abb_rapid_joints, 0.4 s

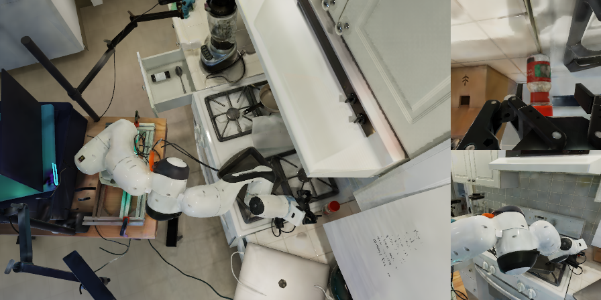R joints -44 62 39 -90 -9 192 -34, 846 -173 75, 82 10 -56, -12 99 0, 68. Camera 457 -399 1404, -1 34 -94, 100 2 0
MoveAbsJ [-44.0,62.5,38.7,-89.6,-9.1,192.1,-34.2], vmax, fine, tool0;
g_MoveTo 68.5;

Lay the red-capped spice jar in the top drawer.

MoveAbsJ [-39.2,73.8,40.5,-73.2,-10.8,189.7,-36.7], vmax, fine, tool0;
g_MoveTo 67.8;
